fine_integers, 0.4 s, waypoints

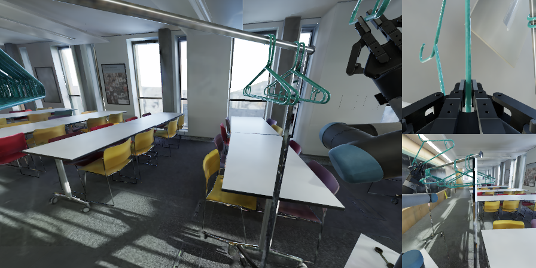R 194 247 809, 57 7 82, 78 27 -57, 8. Camera 25 695 681, 86 -42 -29, -43 -90 1
19435,24695,80884,-4534,4796,-12328,817

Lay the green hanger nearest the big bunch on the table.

27131,7269,84031,-3198,6920,-16724,0
